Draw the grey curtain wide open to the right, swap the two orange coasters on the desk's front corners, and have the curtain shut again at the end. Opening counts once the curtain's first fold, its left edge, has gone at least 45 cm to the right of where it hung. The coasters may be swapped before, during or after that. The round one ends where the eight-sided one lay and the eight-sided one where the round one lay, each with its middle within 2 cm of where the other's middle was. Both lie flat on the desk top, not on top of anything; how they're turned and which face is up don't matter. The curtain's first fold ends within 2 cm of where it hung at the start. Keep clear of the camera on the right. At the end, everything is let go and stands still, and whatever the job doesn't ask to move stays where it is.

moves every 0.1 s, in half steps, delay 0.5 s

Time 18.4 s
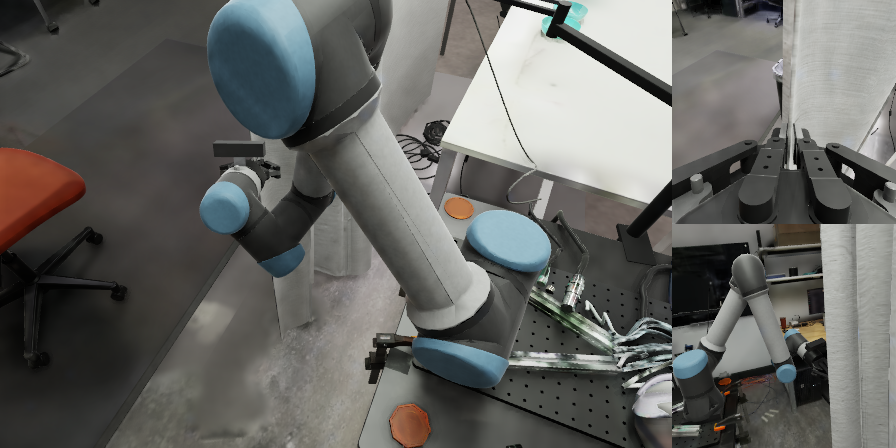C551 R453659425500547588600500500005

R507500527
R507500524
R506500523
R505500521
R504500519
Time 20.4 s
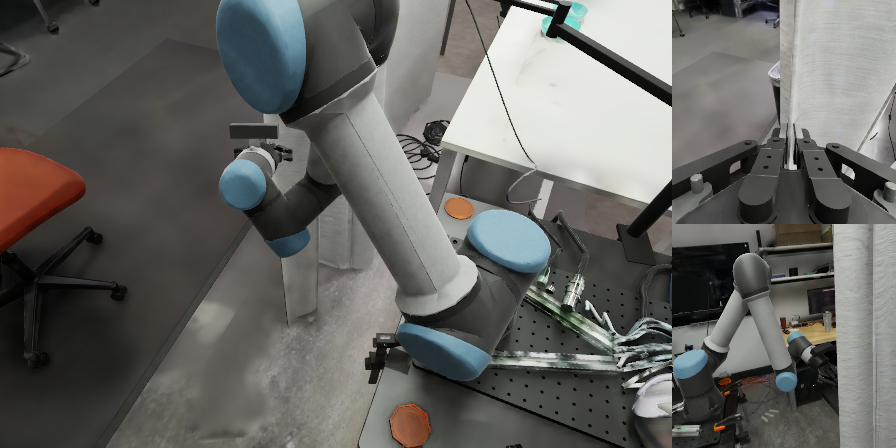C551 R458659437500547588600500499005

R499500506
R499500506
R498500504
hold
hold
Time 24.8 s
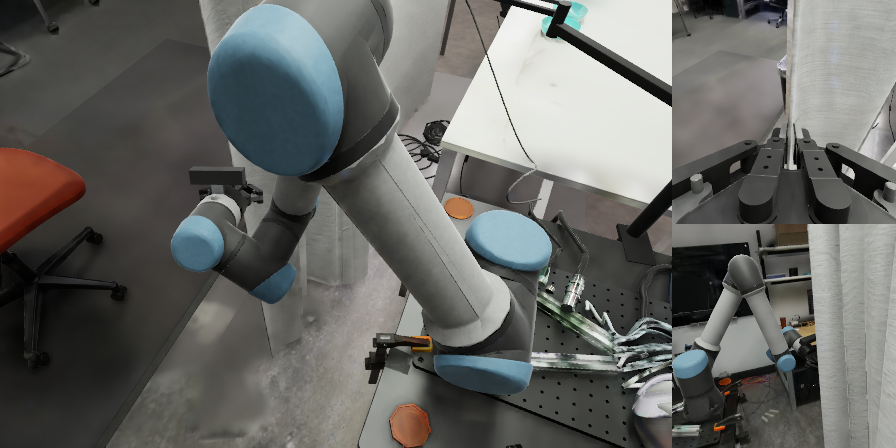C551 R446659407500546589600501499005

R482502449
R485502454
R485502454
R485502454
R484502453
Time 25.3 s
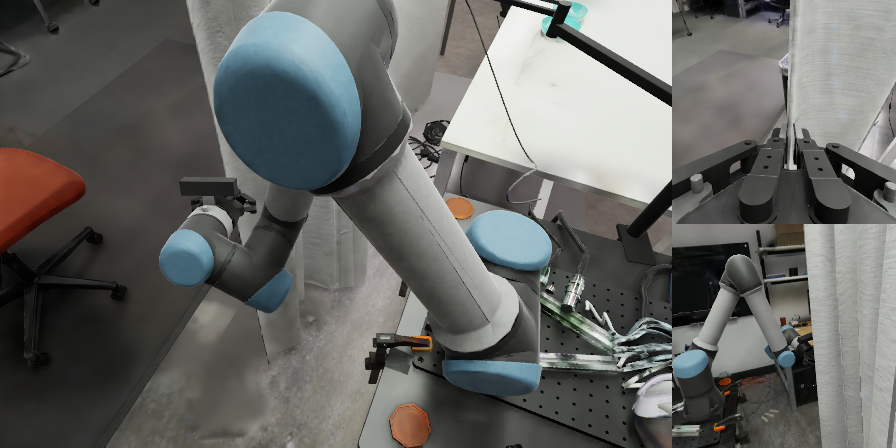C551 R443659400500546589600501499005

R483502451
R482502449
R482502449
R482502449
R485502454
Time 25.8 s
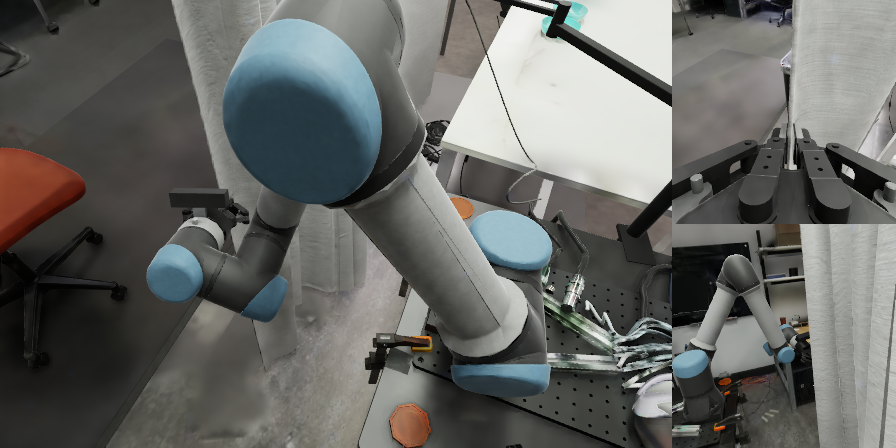C551 R441659394500546589600501499005

R485502454
R485502454
R484502453
R484502450
R484502450
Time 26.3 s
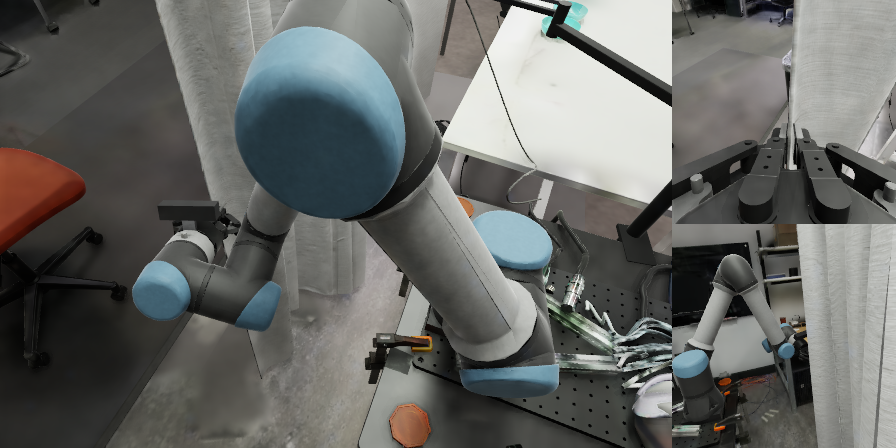C551 R438659387500546589600501499005

R484502450
R484502450
R485502454
R485502454
R485502454
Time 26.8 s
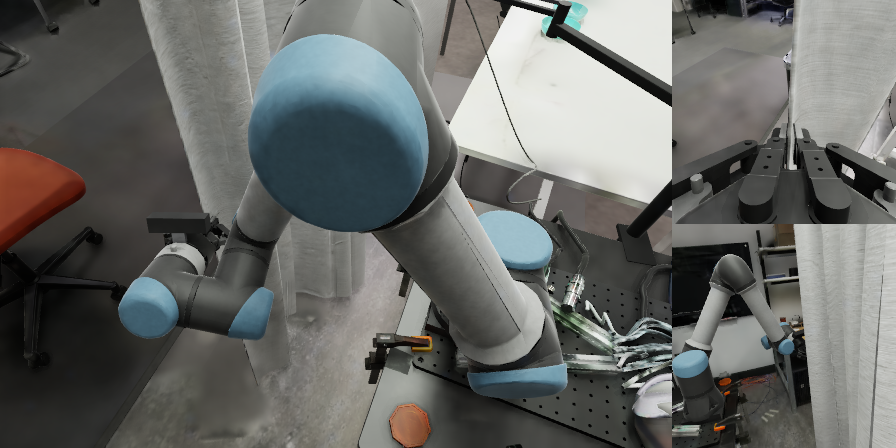C551 R435659381500546589600501499005

R485502452
R485502452
R484502450
R484502450
R484502450
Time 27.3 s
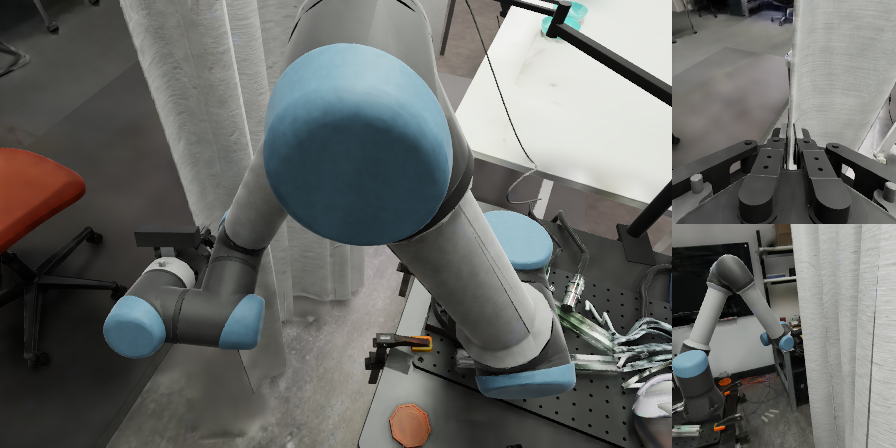C551 R433659374500546589600501499005

R487502453
R487502453
R487502453
R484502453
R484502453
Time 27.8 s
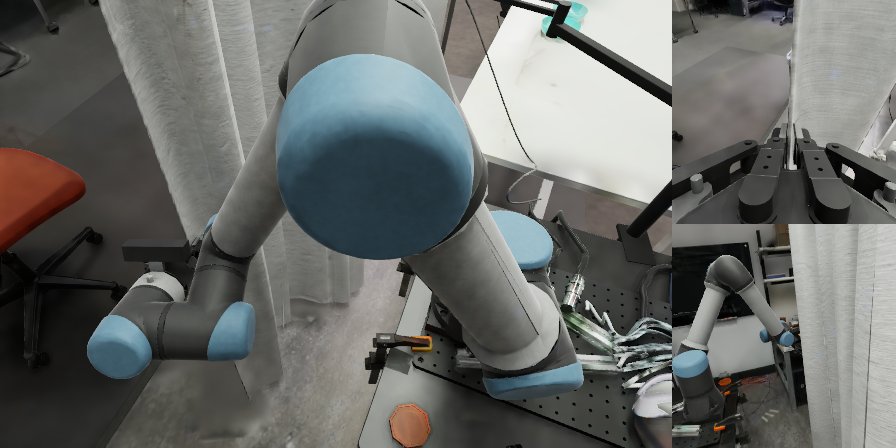C551 R430659368500546589600501499005

R483502451
R483502451
R484502450
R485502454
R485502454
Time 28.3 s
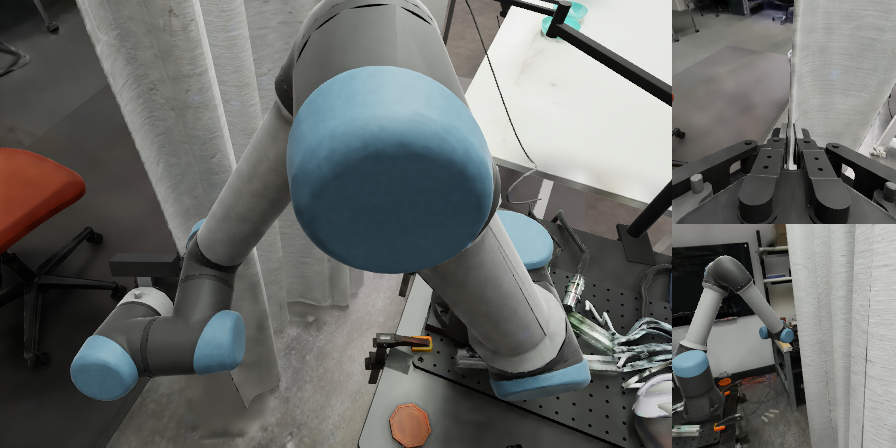C551 R428659361500546589600500499005

R485502454
R484502453
R484502453
R483502451
R484502450
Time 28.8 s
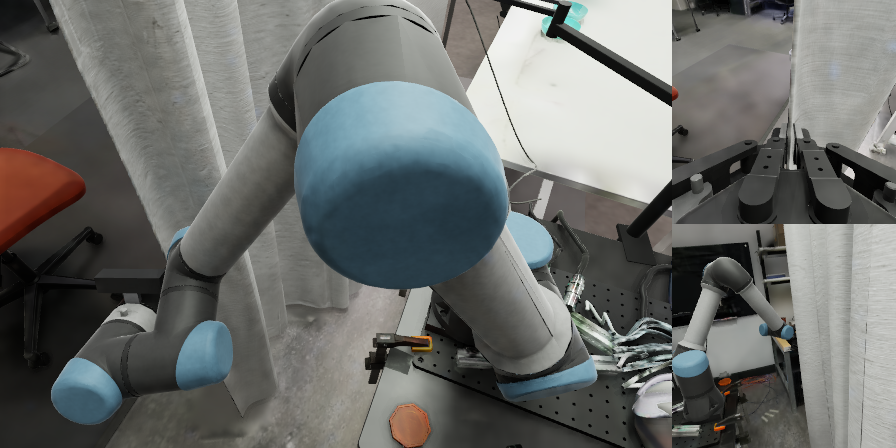C551 R425659354500546589600500499005

R484502450
R486502456
R486502456
R485502454
R484502453
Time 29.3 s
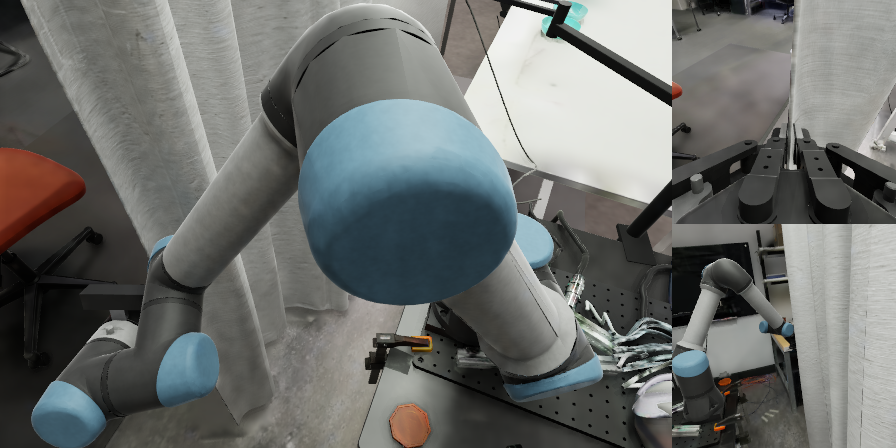C551 R422659348500546589600500499005

R483502451
R484502450
R484502450
R484502450
R486502456
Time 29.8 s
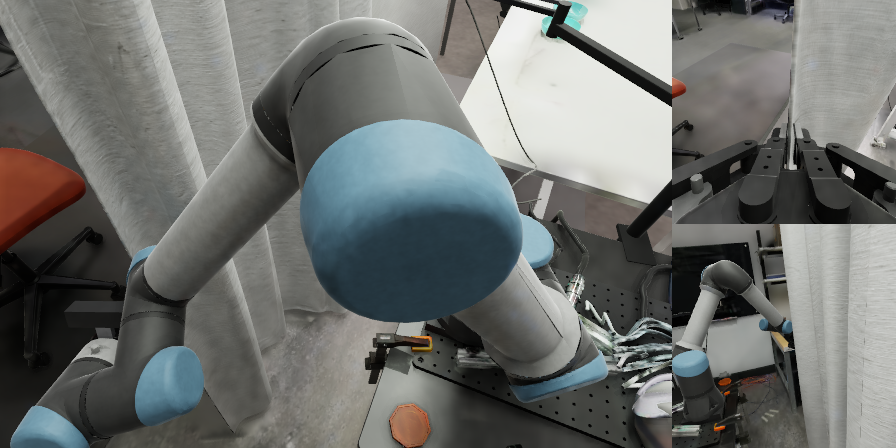C551 R420659341500546589600500499005

R488502459
R489502464
R492502471
R493502476
R496502481
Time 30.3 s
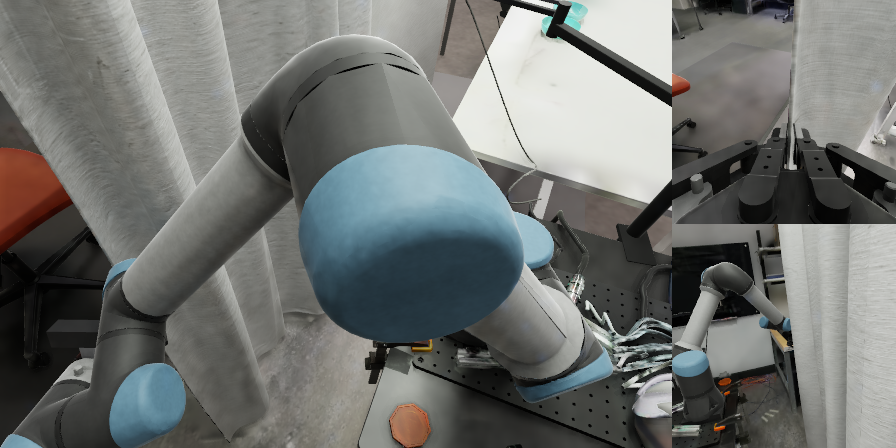C551 R417660334500547589600500499005

R497502485
R499502488499500498529
R500502493499500498529
R501502494500500500529
R502502496500500500529
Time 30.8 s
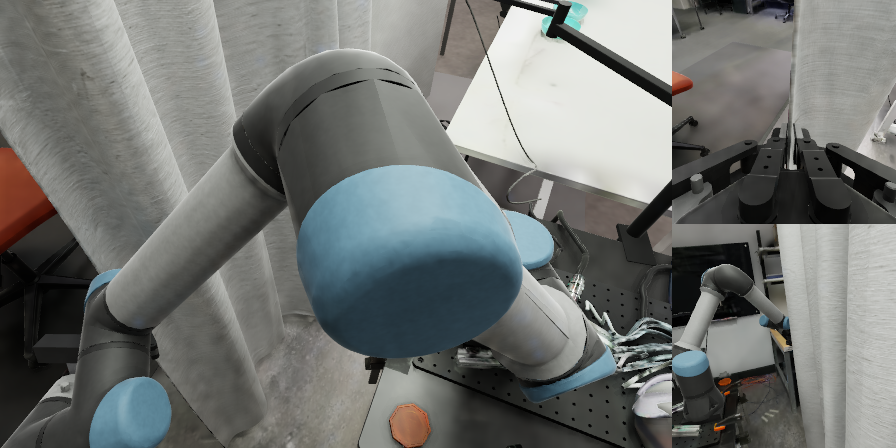C551 R415660330500547589600500499005

R502502496500500500517
R502502496
hold
hold
hold
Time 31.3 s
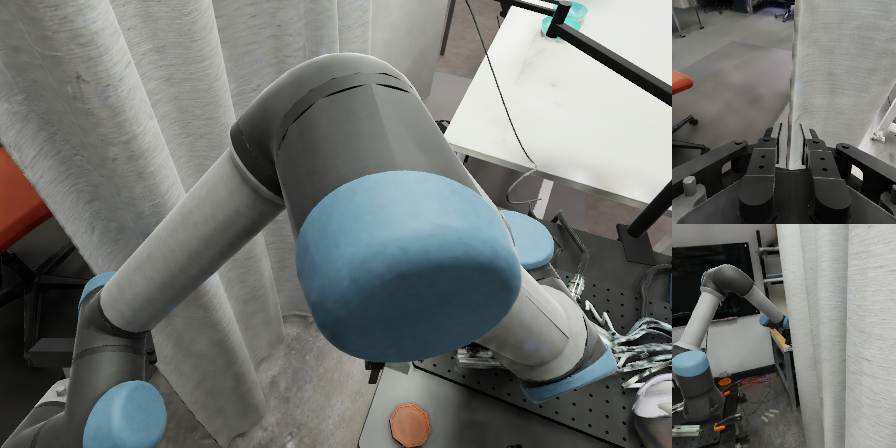C551 R415660329500547588600500499024

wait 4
R497492492500500500513
R496486483500500500513
R492464454500500500526
R488446428500500500526
R488426399500500500536
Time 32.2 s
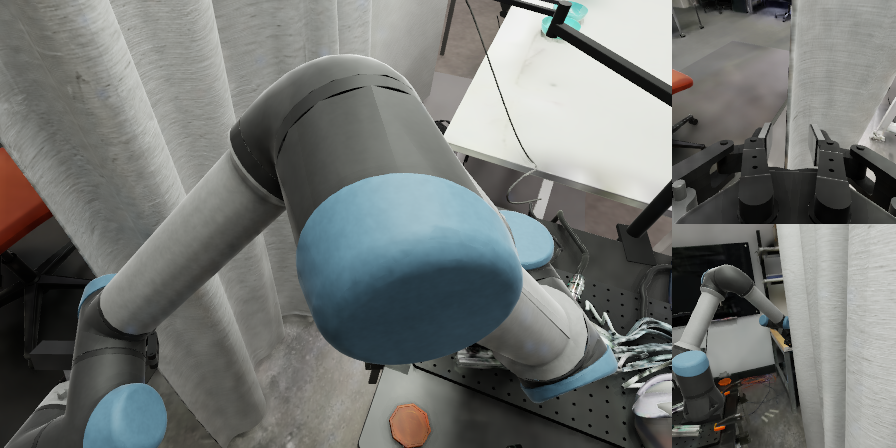C551 R415660328500547588600500499034

R488412382500500500534
R491426404500500500523
R496446432500500500521
R498468460500500500507
R501484480
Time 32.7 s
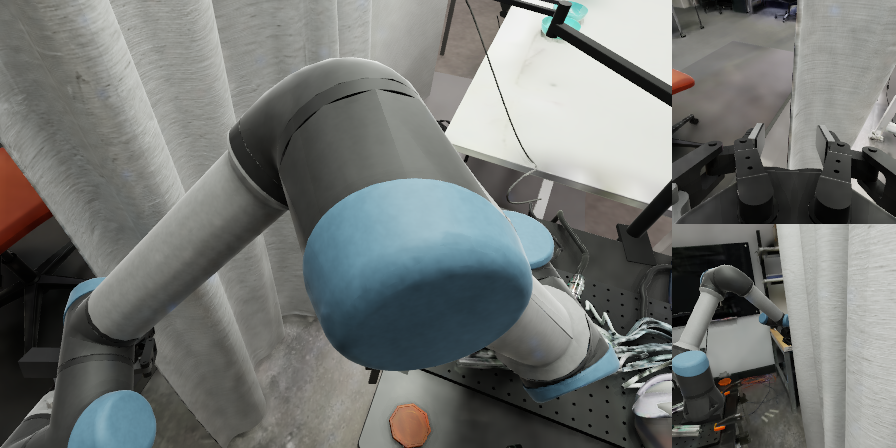C551 R414657324501547588600500499052

R500492490
R499496496
hold
hold
hold
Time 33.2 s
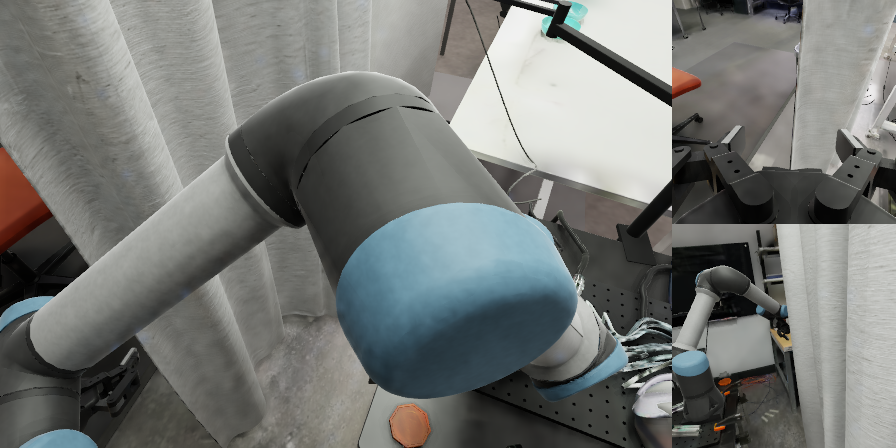C551 R413648311501547588600500499081

hold
hold
R503502500
R508500501498498497500
R518498502497496492500
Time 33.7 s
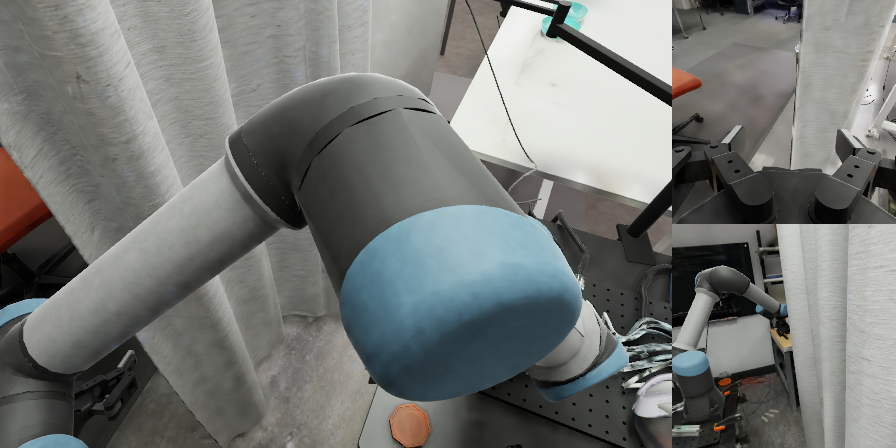C551 R413647310501547588600500499080

R530496501494494487500
R544490501489492481500
R556486500486490476500
R569484498483488468500
R581482497479484463500
R593484496477480460500
R604484495472476456500
R616486494469472453500
R625488493467468453500
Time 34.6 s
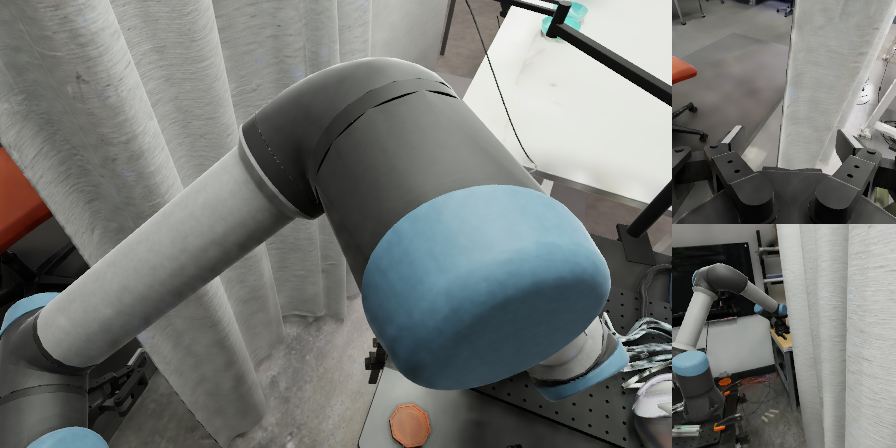C551 R418647310502550587600492503080

R634492492464464449500
R640494490462458449500
R646500488459454448500
R652504486457450449500
R655508484456446451500
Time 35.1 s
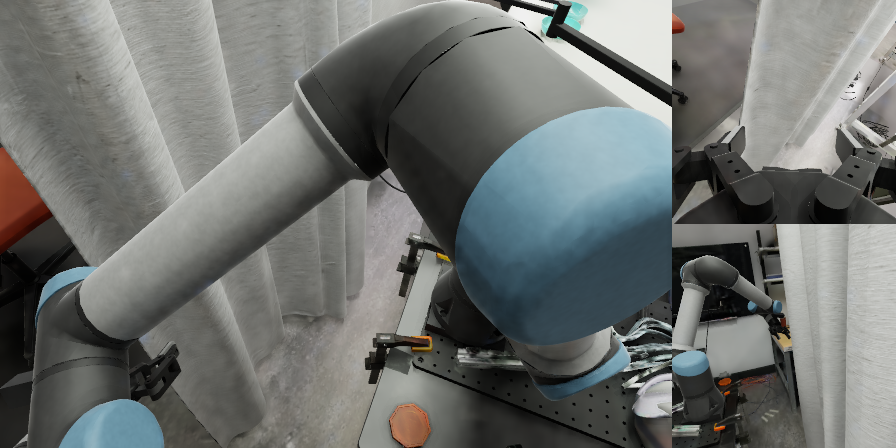C551 R431645309505560580595472515080

R658514482454442452500
R660518481452436453500
R660524478452432456500
R659528476452430460500
R658532474452428463500
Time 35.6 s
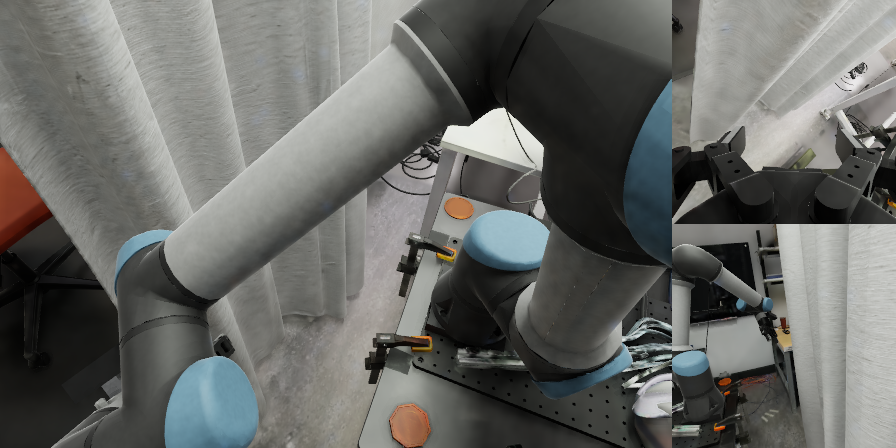C551 R452645308507573568579454541080

R655536474453426467500
R651540472455424471500
R647544473456424475500
R640546473456424479500
R634546472457426481500
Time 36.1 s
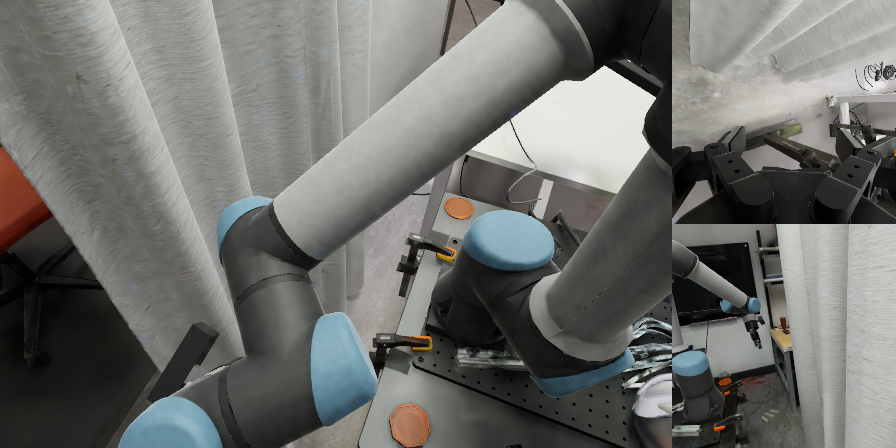C551 R476648305508586550548452574080

R627548472460428484500
R618546473462430488500
R609546475465434493500
R600544476468438496500
R590542478471442496500
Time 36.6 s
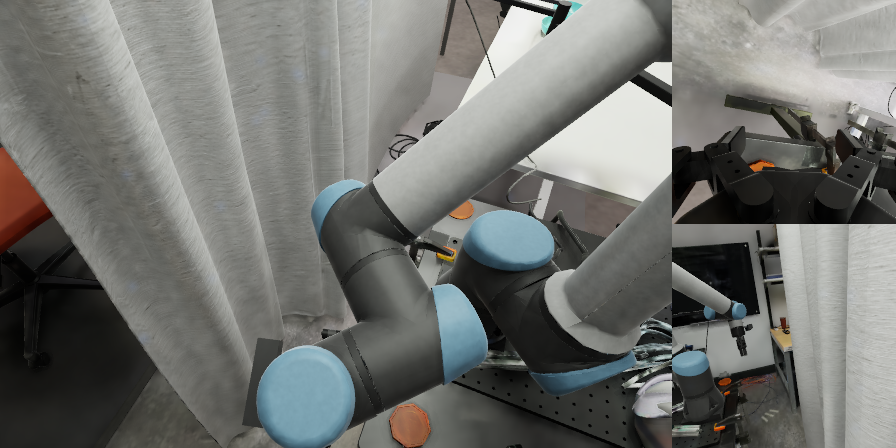C551 R498654301506595531508468594080

R581538480474448498500
R569534481477454499500
R557528484481462501500
R545522488486470500500
R533516491488478501500
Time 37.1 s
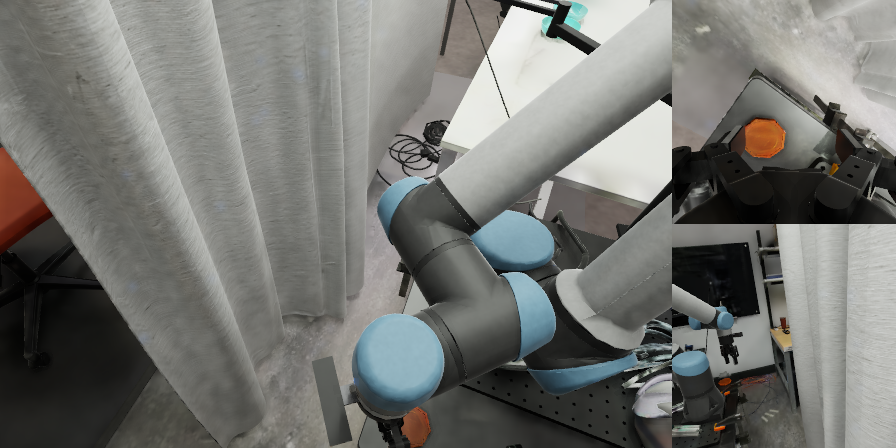C551 R515661297504599514473488595080

R521510495493486500500
R513506498496492501500
R507504500
R504502499
hold
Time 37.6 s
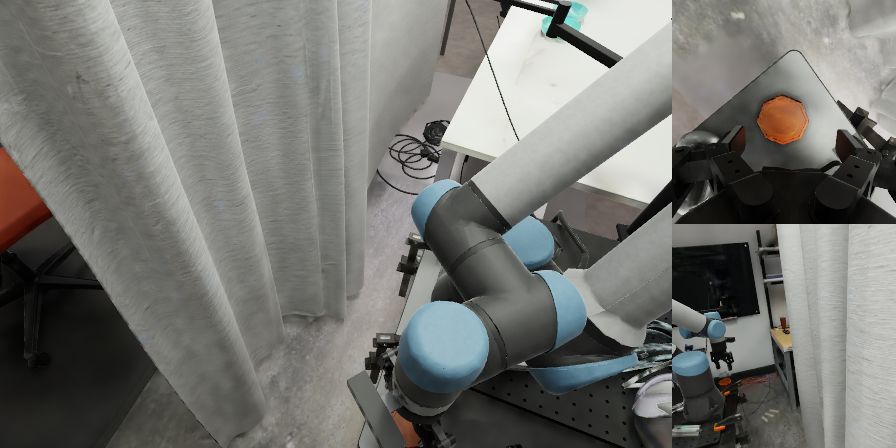C551 R525665294503600504452498588080

hold
hold
R500512500
R501524502
R501536502502500499500
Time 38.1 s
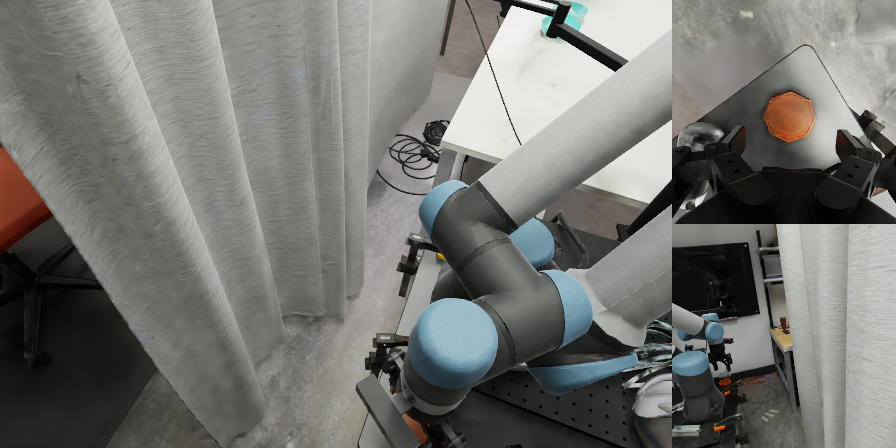C551 R527666294502600501448500585080

R501544502502500496500
R501540502
R503542500
R504542502
R504546502503500498500
R504548502
R504542502
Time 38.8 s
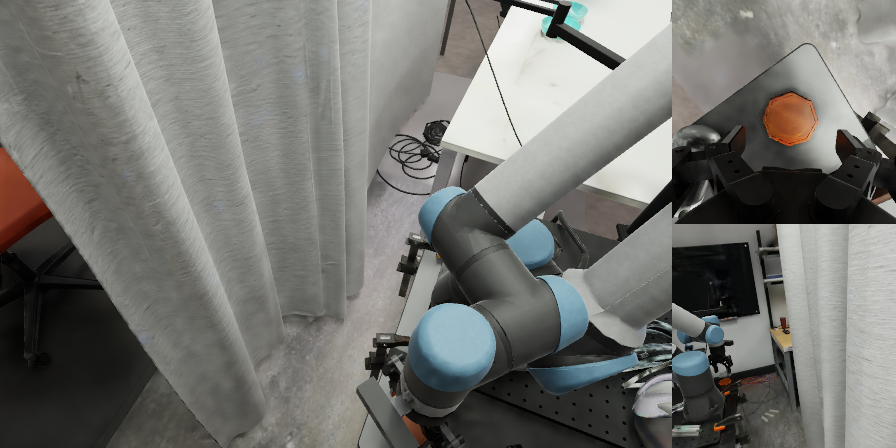C551 R527670294502600501448500585080

R504536502
R501532502
R501524502
R501520502
R501514502
